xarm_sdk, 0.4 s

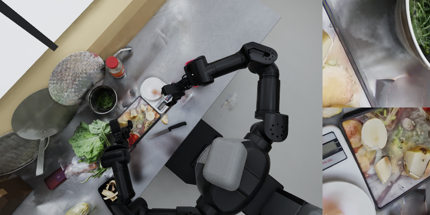R 447 -112 126, 26 46 -85, 87 -49 0, 64. L 572 175 26, 49 -28 -83, -50 -86 0, 79. Camera 341 45 1191, 8 -10 -99, -77 -63 0
right.set_servo_cartesian([447.0, -112.2, 125.5, -179.8, -32.0, 60.3])
right.set_gripper_position(586)
left.set_servo_cartesian([571.8, 175.0, 26.5, -179.7, -34.1, -30.5])
left.set_gripper_position(722)

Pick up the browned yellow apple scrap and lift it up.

right.set_servo_cartesian([444.2, -109.8, 125.4, -180.3, -31.7, 62.5])
right.set_gripper_position(582)
left.set_servo_cartesian([566.7, 176.9, 38.0, -179.8, -33.9, -30.4])
left.set_gripper_position(720)
